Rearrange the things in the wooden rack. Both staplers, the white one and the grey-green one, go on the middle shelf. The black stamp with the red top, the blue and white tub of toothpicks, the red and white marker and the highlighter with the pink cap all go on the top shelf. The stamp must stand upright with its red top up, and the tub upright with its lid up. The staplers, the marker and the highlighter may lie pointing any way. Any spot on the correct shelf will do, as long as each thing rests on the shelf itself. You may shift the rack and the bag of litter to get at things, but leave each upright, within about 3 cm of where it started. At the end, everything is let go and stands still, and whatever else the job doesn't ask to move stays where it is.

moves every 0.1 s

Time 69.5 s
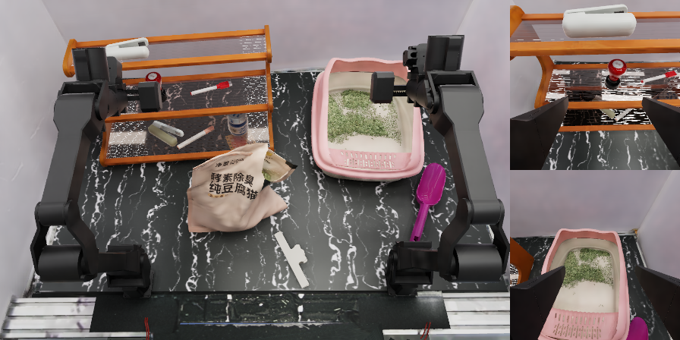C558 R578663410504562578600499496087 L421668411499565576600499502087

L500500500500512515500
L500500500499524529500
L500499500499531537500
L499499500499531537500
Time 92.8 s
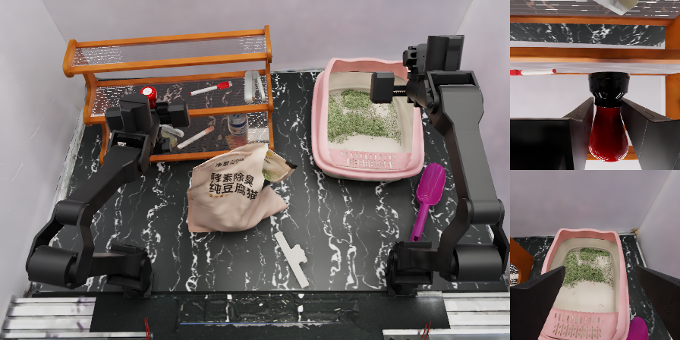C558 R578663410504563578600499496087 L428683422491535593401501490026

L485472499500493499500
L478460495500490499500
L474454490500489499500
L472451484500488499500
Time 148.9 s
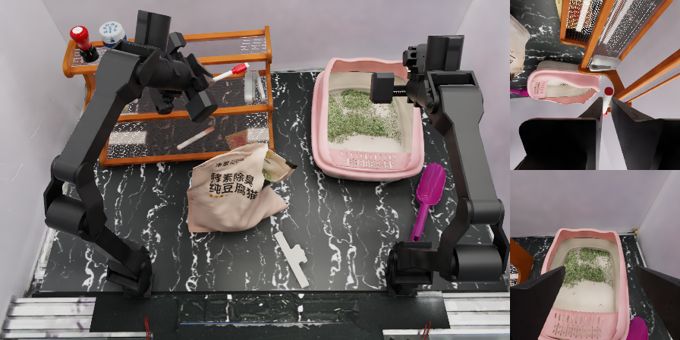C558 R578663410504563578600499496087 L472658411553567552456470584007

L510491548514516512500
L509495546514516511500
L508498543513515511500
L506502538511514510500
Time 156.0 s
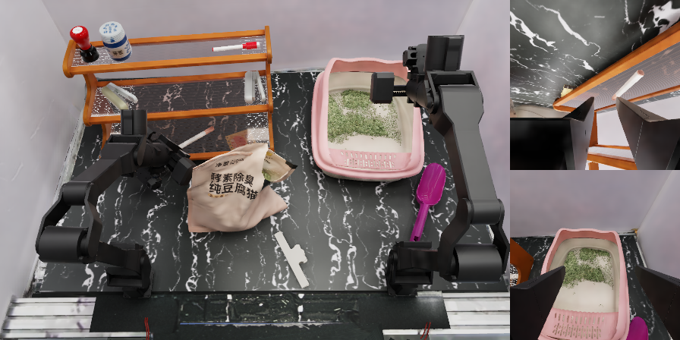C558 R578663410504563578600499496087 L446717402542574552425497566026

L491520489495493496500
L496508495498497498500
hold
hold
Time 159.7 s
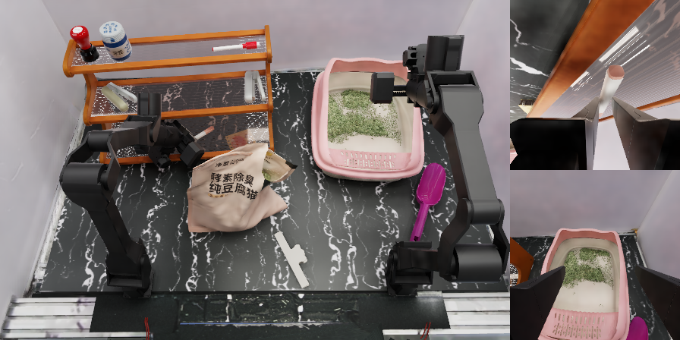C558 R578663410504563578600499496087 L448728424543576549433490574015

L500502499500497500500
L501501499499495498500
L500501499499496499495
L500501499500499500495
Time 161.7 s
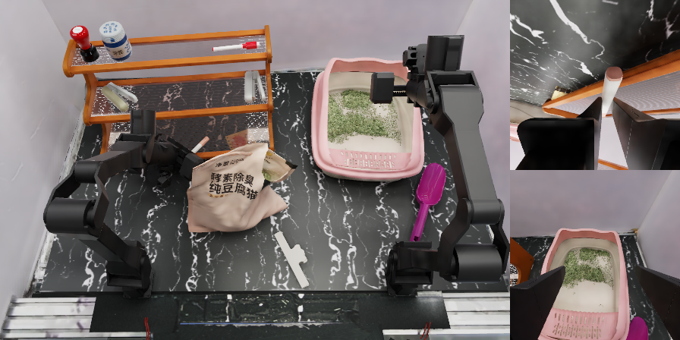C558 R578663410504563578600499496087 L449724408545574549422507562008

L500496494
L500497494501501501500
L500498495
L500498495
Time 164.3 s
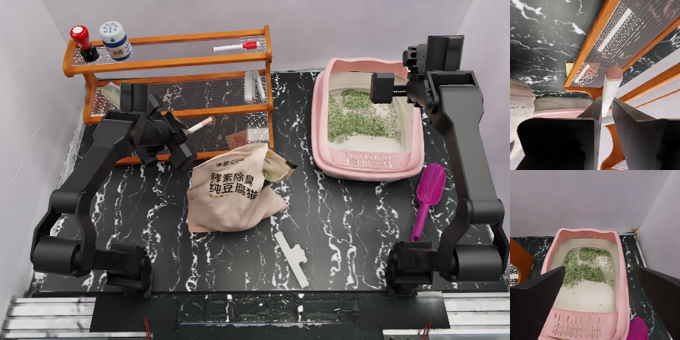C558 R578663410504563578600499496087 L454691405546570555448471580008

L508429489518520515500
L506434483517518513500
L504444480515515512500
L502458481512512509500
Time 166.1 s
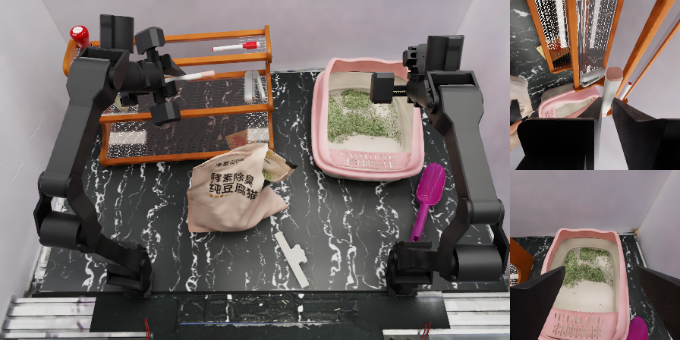C558 R578663410504563578600499496087 L457656411548565559482441579008

L502491547501502502500
L500494548
L500497547501502501500
L499501544
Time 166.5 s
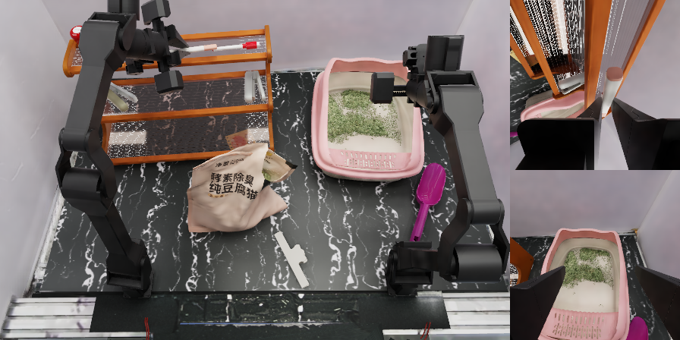C558 R578663410504563578600499496087 L458654432548565559485440579008

L498504538501501501500
L498506531
L498505523501501501500
L499503514
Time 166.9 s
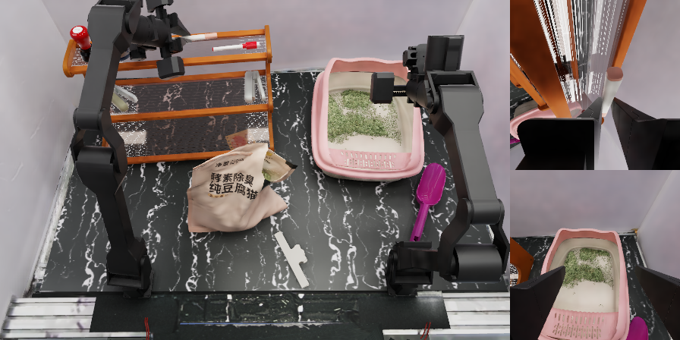C558 R578663410504563578600499496087 L457656443548565559487439578008

L500501505
hold
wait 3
L499502503
L499505504
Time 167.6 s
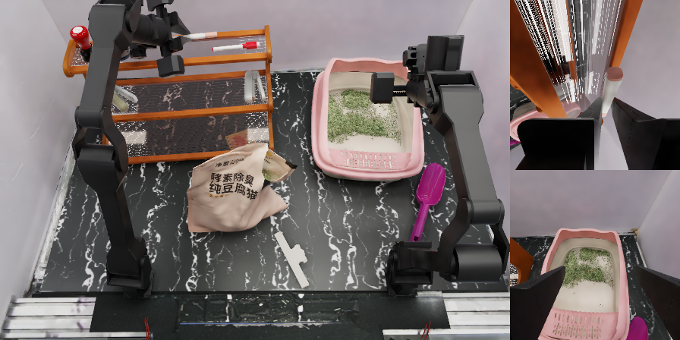C558 R578663410504563578600499496087 L457656444548565559487439578008

L499506504499501501500
L500505502
L500504500
L500505500498500500500
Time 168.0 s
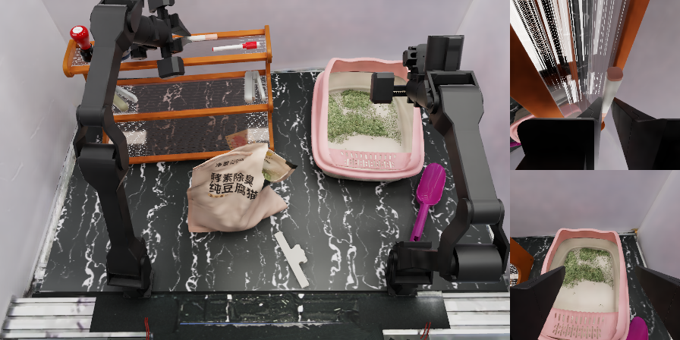C558 R578663410504563578600499496087 L456658445548566558488440579008

L500505500
L500504500499500500519
L500502500500500500519
L500500500500500500512
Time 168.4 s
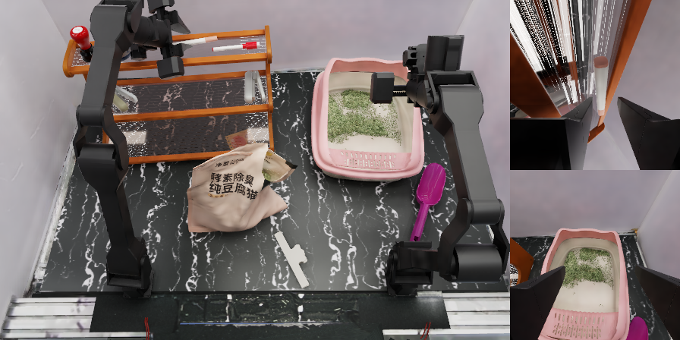C558 R578663410504563578600499496087 L456659446548566558488440579028

hold
hold
hold
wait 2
L500496500501500500500
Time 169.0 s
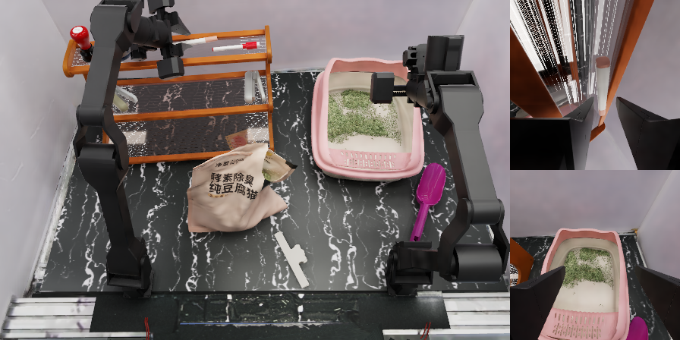C558 R578663410504563578600499496087 L456659445548566557488440579026

L500491500503500500500
L500488500504500500500
L500487500504500499500
L500491499503500499500
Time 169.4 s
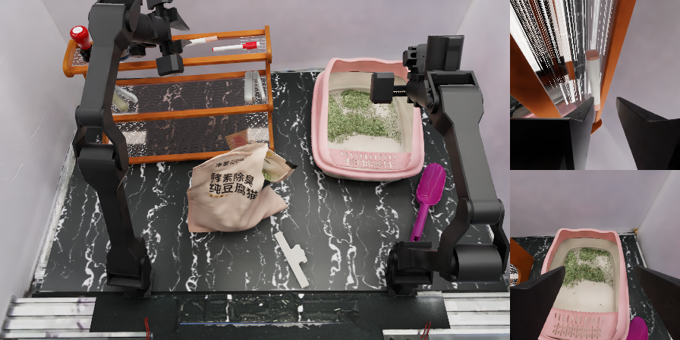C558 R578663410504563578600499496087 L456656446548564560488437577026

L500496499
hold
hold
hold
L492493495501498501500
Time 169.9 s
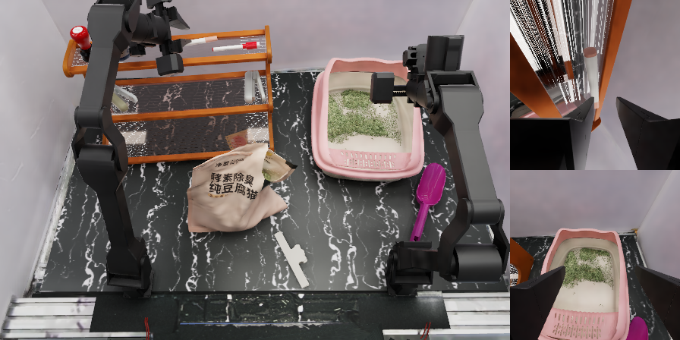C558 R578663410504563578600499496087 L456655445548563560488437576026

L474479482502495501500
L451461462503490502500
L436450441504486503500
L437448424504485504500
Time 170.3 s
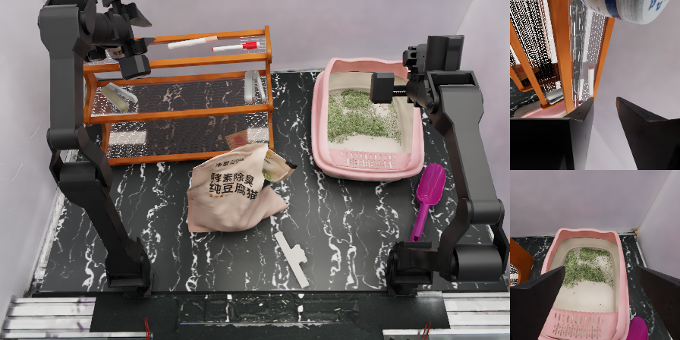C558 R578663410504563578600499496087 L436639428537562570478433571026

L446454416504485504500
L460465417503486504500
L475477430503488503500
L487488456502492502500
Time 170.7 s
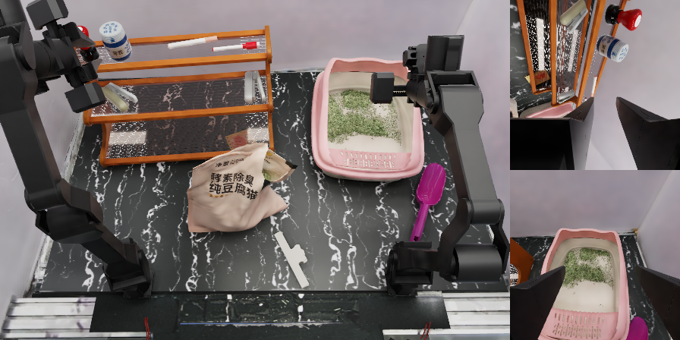C558 R578663410504563578600499496087 L422626400522560577470429563026

L496496482501497501500
L499500497
hold
hold
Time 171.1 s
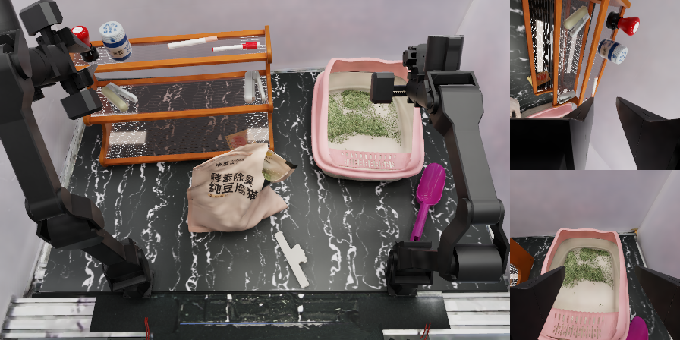C558 R578663410504563578600499496087 L421625395519559578469428562026

hold
hold
hold
hold
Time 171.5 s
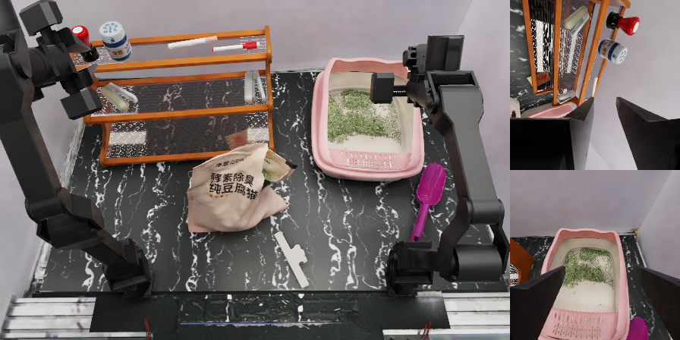C558 R578663410504563578600499496087 L421625395519559578469428562026

hold
hold
hold
hold
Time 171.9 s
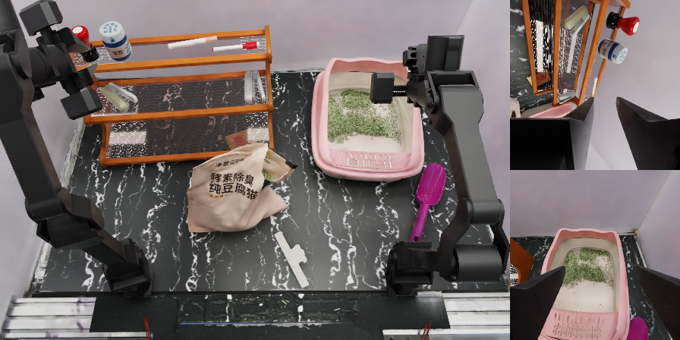C558 R578663410504563578600499496087 L421625395519559578469428562026

hold
hold
hold
hold
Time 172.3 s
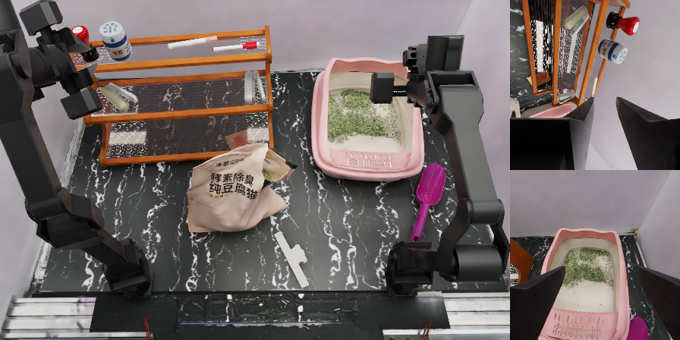C558 R578663410504563578600499496087 L421625395519559578469428562026

done
